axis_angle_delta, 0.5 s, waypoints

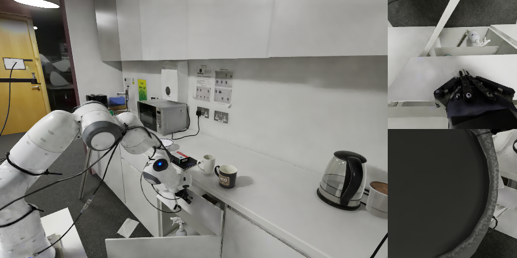R 665 -119 -127, 51 0 -86, -3 100 -1, 1. Camera 83 -775 578, 65 70 -30, 74 -67 2

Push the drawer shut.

position: 3.8 0.6 -0.5; rotation: 0.44 -0.80 0.39 1.6
